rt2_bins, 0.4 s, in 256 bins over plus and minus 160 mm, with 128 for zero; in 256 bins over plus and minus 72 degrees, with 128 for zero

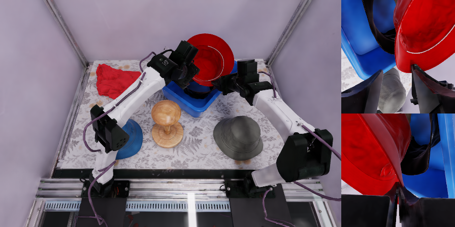R 419 -171 217, 73 25 -63, -60 -20 -77, 1. L 404 -58 266, 65 -23 -72, 46 -64 62, 50. Camera -123 12 859, 51 2 -86, 0 -100 -2

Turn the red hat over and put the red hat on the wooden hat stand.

0 128 128 127 128 128 128 255 128 128 128 128 128 128 116
